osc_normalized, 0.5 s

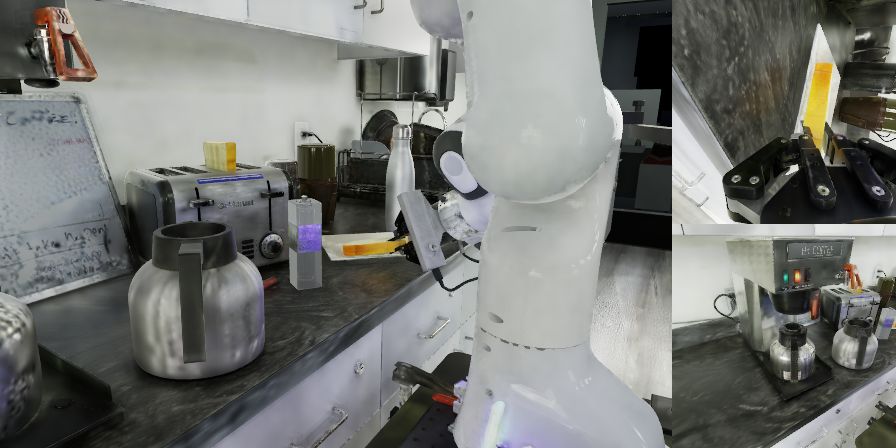R 338 -361 40, 82 -28 -50, 46 -17 87, 16. Camera -99 511 313, 54 -81 -23, -83 -55 0

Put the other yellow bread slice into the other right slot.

[-0.006, 0.002, 0.186, -0.003, -0.005, 0.002, 1.00]
